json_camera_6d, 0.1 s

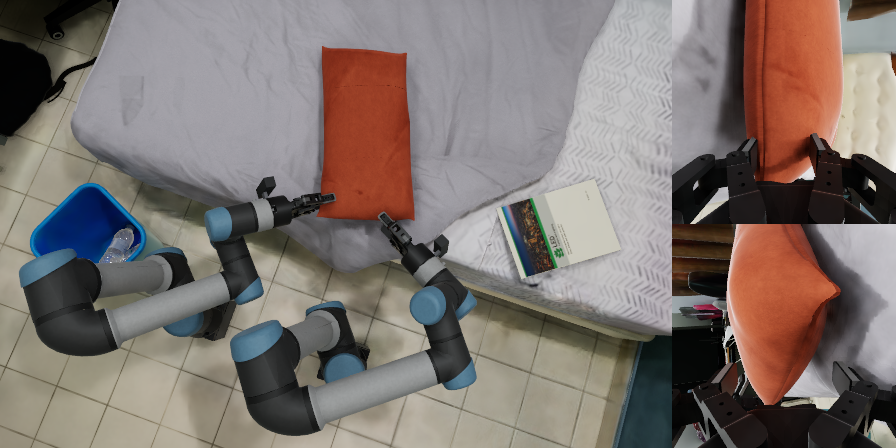R 122 -4 1244, -61 -70 37, 16 35 92, 85. L -27 -58 1243, 89 -21 41, 35 -25 -90, 42. Camera 1804, 0 -15 -99
{"right": {"position": [0.122, -0.004, 1.244], "rotation": [0.775, -0.624, 0.100, 0.161, 0.348, 0.924], "gripper": 0.085}, "left": {"position": [-0.027, -0.058, 1.243], "rotation": [-0.294, -0.945, 0.146, 0.354, -0.249, -0.902], "gripper": 0.042}}

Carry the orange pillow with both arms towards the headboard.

{"right": {"position": [0.122, -0.004, 1.244], "rotation": [0.774, -0.625, 0.101, 0.160, 0.348, 0.924], "gripper": 0.085}, "left": {"position": [-0.027, -0.058, 1.243], "rotation": [-0.295, -0.944, 0.145, 0.352, -0.249, -0.902], "gripper": 0.003}}
